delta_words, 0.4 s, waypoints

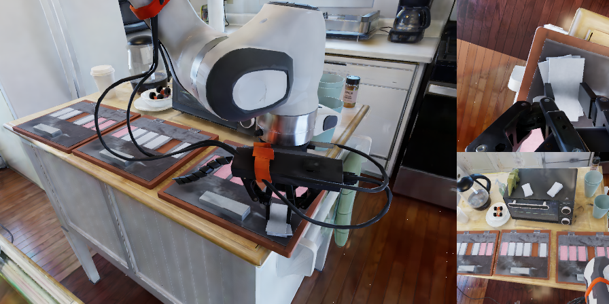R 80 378 389, 0 100 0, -96 0 29, 33. Camera 410, -2 52 85, 100 3 0

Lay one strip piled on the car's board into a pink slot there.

R left 21 up 32 away 52 cw 6 close 33
